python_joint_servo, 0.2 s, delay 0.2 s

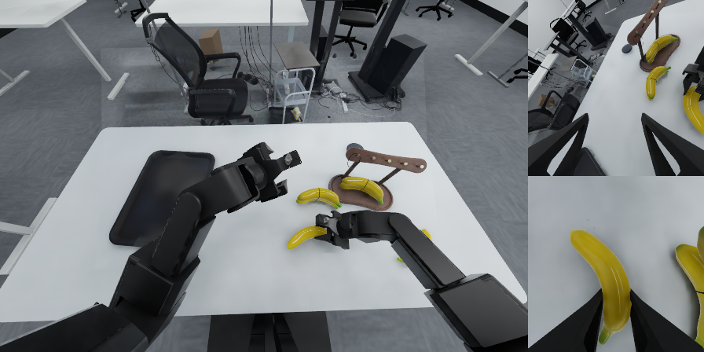R joints 7 31 17 -95 -12 61 36, 340 -162 33, 8 56 -82, 98 -18 -3, 34. L joints 8 -9 -28 124 4 -37 -66, 450 -10 272, 62 -53 -57, -78 -41 -47, 75. Torso joints 20. Base. Camera 217 23 626, 51 0 -86, -1 -100 0
right.servo_j([0.120, 0.545, 0.298, -1.660, -0.205, 1.061, 0.634])
right.gripper.move(0.034)
left.servo_j([0.132, -0.149, -0.488, 2.169, 0.064, -0.641, -1.159])
left.gripper.move(0.075)
torso.move(0.020)
base.move(0.000, 0.000, 0.000)

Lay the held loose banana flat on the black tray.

right.servo_j([0.141, 0.551, 0.256, -1.821, -0.331, 0.979, 0.824])
right.gripper.move(0.000)
left.servo_j([0.079, -0.253, -0.426, 2.204, 0.172, -0.661, -1.101])
left.gripper.move(0.077)
